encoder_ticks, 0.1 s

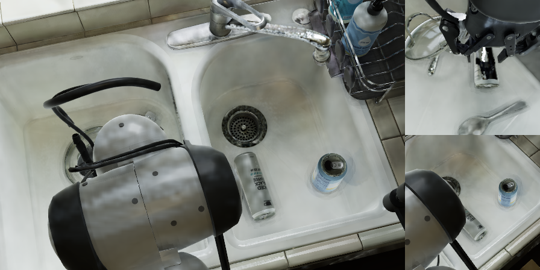R joints 5 26 -1 -146 -48 167 83, 395 51 -214, -1 -15 -99, -52 -84 14, 78. Camera 85 -17 1001, 34 -9 -94, -25 -97 0
2104,2339,2039,388,1503,3943,2988,78

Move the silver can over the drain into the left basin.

2048,2226,2120,341,1610,3876,2895,78
